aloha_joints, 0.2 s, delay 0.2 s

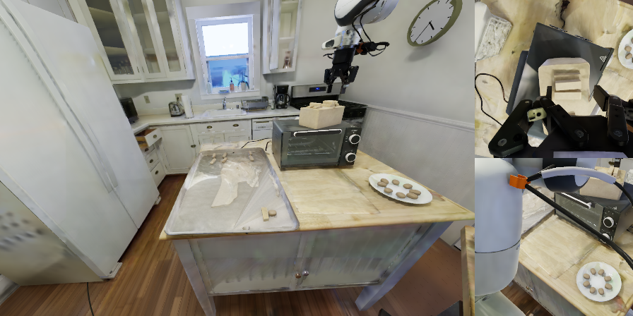R joints -36 24 8 -74 -5 99 -97, 595 -341 351, 0 -1 -100, -94 34 0, 66. Camera 298 483 428, 71 -53 -47, -63 -78 -7
[-0.622, 0.427, 0.142, -1.289, -0.089, 1.726, -1.692, 0.74]

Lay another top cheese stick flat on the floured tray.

[-0.631, 0.443, 0.148, -1.269, -0.075, 1.715, -1.710, 0.75]
